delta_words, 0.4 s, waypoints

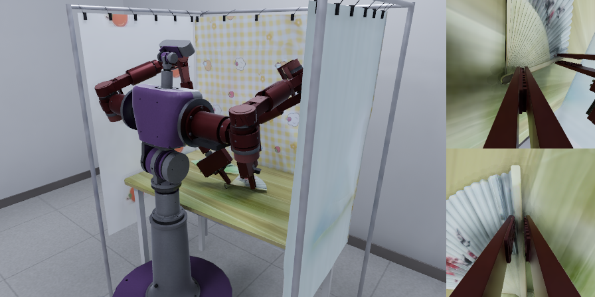R 144 714 1432, 24 97 -8, -34 1 -94, 10. L 24 707 1468, 57 79 -21, 75 -61 -26, 0. Camera 741, 0 34 94, 100 0 0

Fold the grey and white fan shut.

R left 2 near 5 cw 3 close 5 L left 3 down 1 tipleft 1
